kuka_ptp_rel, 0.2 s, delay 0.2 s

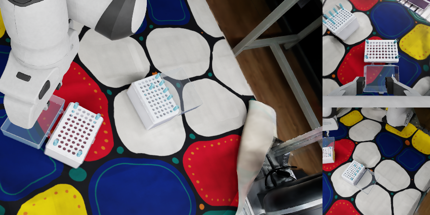R joints -36 19 10 -136 24 155 -49, 465 -217 125, 15 17 -97, 71 -70 -1, 36. Camera 731 -380 761, -23 50 -83, 39 83 40

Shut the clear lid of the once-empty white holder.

PTP_REL {A1 -7.59, A2 1.22, A3 4.83, A4 -0.28, A5 11.17, A6 -3.40, A7 -13.57}
GRIP(36.0)
